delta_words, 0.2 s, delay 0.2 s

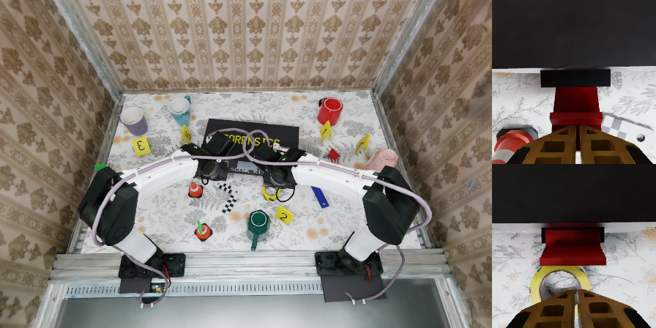R 100 811 416, 6 92 39, 99 -1 -12, 0. L -109 819 448, 4 92 38, 99 1 -13, 0. Camera 901, -1 86 51, 100 1 0

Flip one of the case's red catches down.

R left 2 down 11 near 4 tipaway 1 tipleft 1 L left 2 down 4 near 10 tipaway 1 tipright 1
